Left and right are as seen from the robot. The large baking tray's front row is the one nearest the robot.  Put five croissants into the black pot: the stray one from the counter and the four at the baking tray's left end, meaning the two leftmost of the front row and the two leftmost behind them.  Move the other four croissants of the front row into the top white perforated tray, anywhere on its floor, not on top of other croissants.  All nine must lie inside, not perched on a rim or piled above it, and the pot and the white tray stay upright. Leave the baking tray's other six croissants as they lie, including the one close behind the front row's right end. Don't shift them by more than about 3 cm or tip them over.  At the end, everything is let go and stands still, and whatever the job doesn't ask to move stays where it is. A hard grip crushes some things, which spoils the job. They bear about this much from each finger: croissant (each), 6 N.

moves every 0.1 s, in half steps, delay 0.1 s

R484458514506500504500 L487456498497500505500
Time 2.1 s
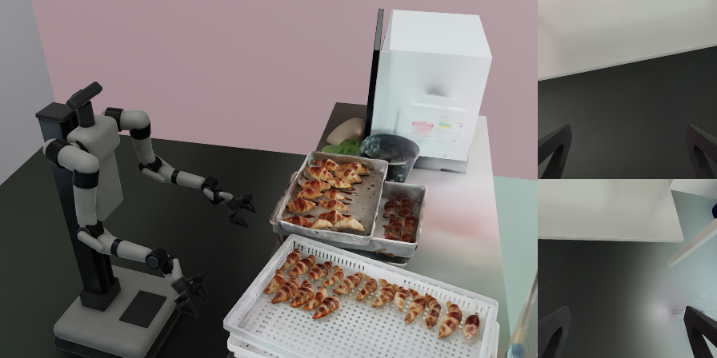C534 R442876595567565463470478407089e334823643 L483882734571570489468518407089e370824760

R473412526513500508500 L472412497496500512500
R471386533517498507500 L470384493493502511500
R468388523515500508500 L469390502496502512500
R463398529518500509500 L463400502494502515500
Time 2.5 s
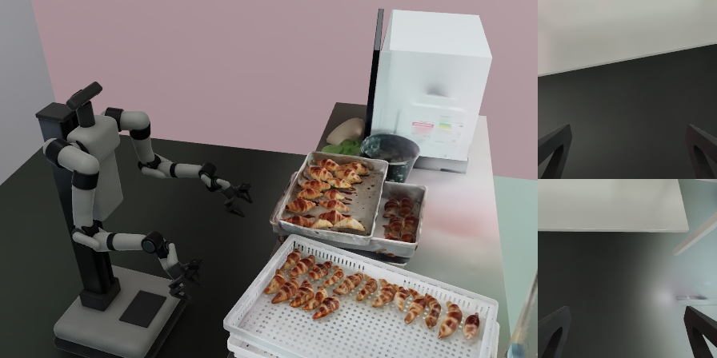C534 R436860600561573469471484406089e330823642 L478864733566574487466514407089e369824763

R466400537518498511500 L465398497494500515500
R471396533517498507500 L472390497495500510500
R480390530516498503500 L473386494493502511500
R489408523511498503500 L479404494494502508500
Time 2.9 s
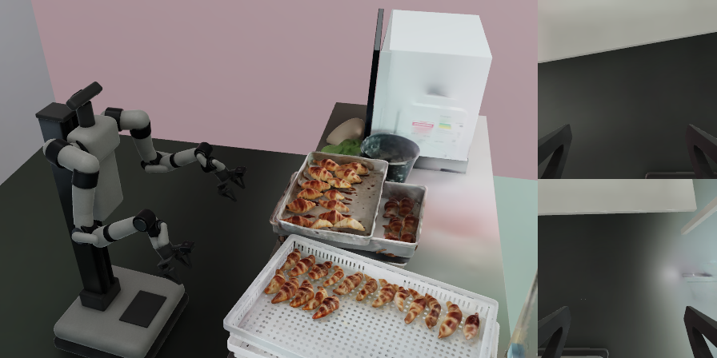C534 R427839608555581480472495404089e331820639 L468840731556581482464504407089e373820765

R488422508504496499500e495444472 L491416503499500504500
R491444497501502504500 L494454506
R500444500 L498456507
R501436502 L498444507
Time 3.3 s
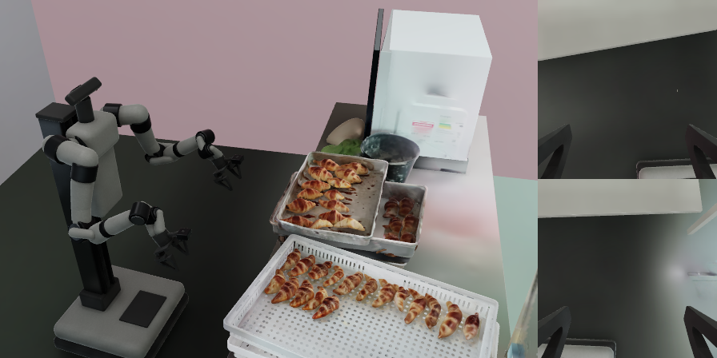C534 R425830609554582481474495404089e332813635 L467830731554582481463503407089e376813767

R501430502 L497436503
R503430501501500497500 L499434503
R501450504503502501500 L499456503
R502448506 L499454503
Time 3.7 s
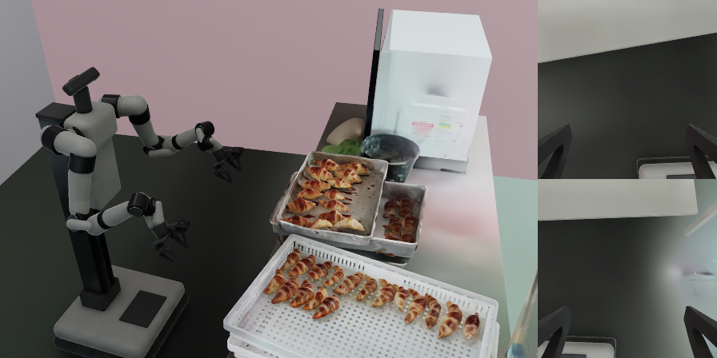C534 R425820608554582481473495404089e332803635 L467820732554582481463503407089e376803767

R501440502 L499446503
R503430503 L499438503
R503426503 L501434504
R501426504502498499500 L501432504
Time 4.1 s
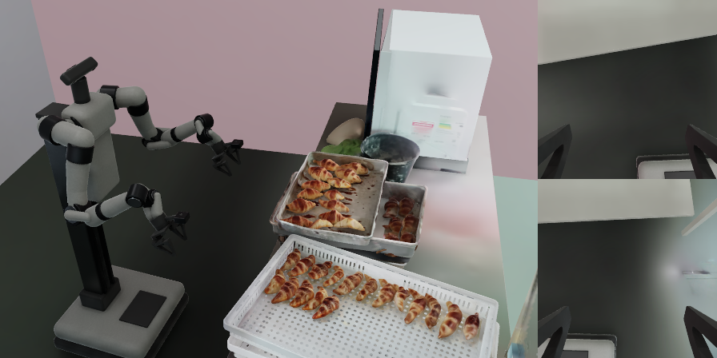C534 R425810608553583481472495404089e332792635 L466810732553582481463503407089e376792768

R499426504500496500500 L501430502500500500500
R496424508496486501500 L495430504504510499500
R493420511494476502500 L491426503506518498500
R492424515492468501500 L484430501509528497500
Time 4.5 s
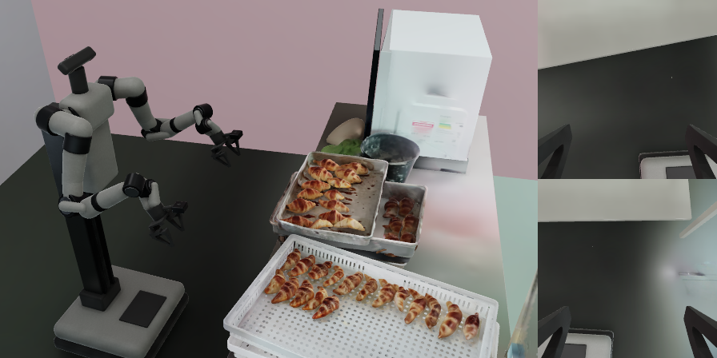C534 R424800609553583483478494403089e329781631 L466799732553582480459504409089e376782771

R491432511487464500500 L482438504513532494500
R488446515487462500500 L482448508515534493500
R486448515487462500500 L480454503513538494500
R487438519485462501500 L479448501513538494500
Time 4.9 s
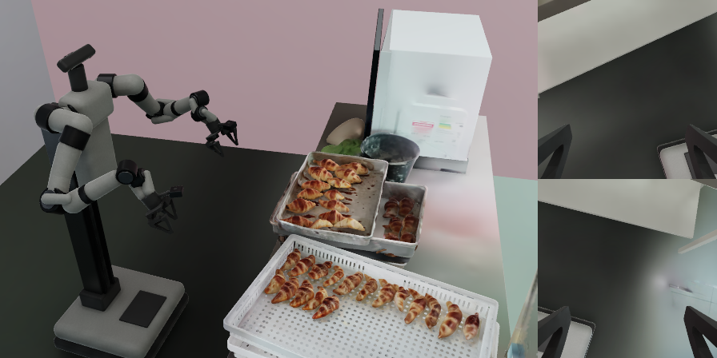C534 R421788611555583490502486401089e323766617 L462788732551582474440513421089e380767786

R485432520486462503500 L477442501513536494500e506390576
R485412526489464506500 L474424498514536497500
R485396526490466508500 L472408497517534501500
R487380532491466509500e494332464 L472390490515534501500
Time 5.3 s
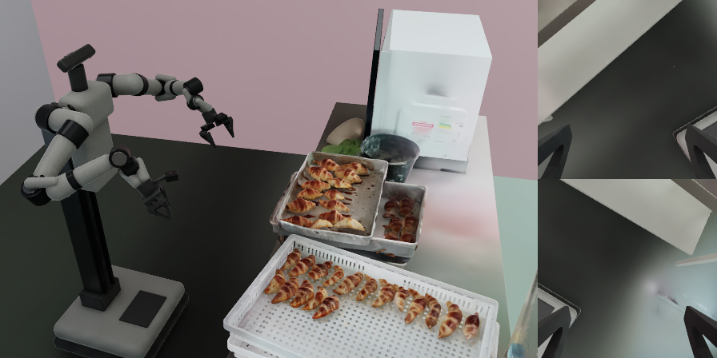C534 R417773616552585499531479407089e317740605 L455774731543585469420520444089e382741801

R485380532493466511500e489314478 L469382489514534504500e508326523
R485376530493466511500 L469380489514532504500e492314513
R483378531493466511500 L470380493516532503500
R485376532492466509500 L472378490513532502500
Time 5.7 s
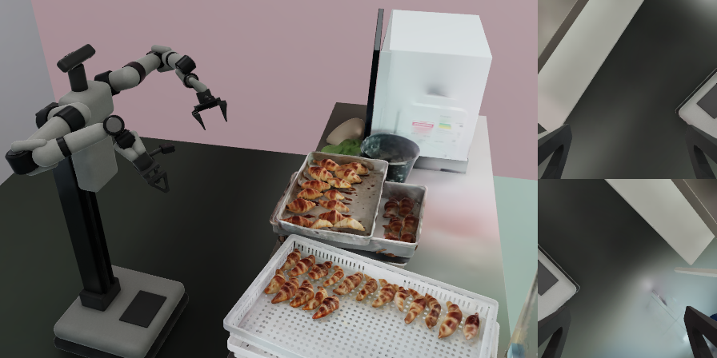C534 R413754622544590506552481417089e316714602 L448755728532589468409520464089e383715804

R486374534494466506500e483404525 L473374490511532503500
R487374536497464505500e483422525 L472376486508534504500e473422490
R486372534497464505500 L472376484505534503500e477436489
R484376535497464505500 L470374485505534503500
